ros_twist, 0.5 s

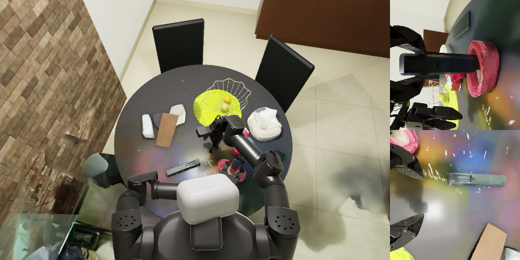R 522 -48 69, -10 29 -95, 94 33 0, 75. L 367 -185 190, 75 -44 -49, 51 86 1, 47. Camera -19 25 1364, 45 0 -89, -1 -100 0

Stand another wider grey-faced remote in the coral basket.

right_twist: {linear: {x: 0.000, y: 0.000, z: 0.000}, angular: {x: 0.00, y: 0.00, z: 0.00}}
right_gripper: {position: 0.075}
left_twist: {linear: {x: 0.000, y: -0.001, z: -0.029}, angular: {x: 0.01, y: 0.01, z: 0.00}}
left_gripper: {position: 0.004}
